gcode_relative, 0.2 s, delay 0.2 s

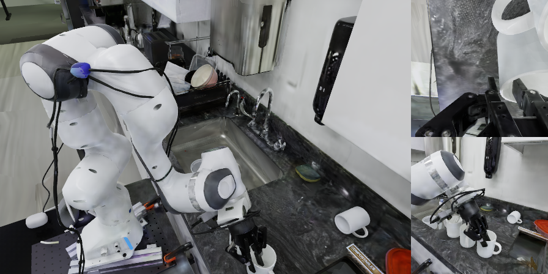R 311 -348 228, 9 -58 -81, 99 16 0, 21. Camera 17 -608 949, 36 71 -61, 89 -45 1

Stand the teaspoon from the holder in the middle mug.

G91 G1 X-2.1 Y8.9 Z20.6 A0.0 B0.0 C0.0 S22.1
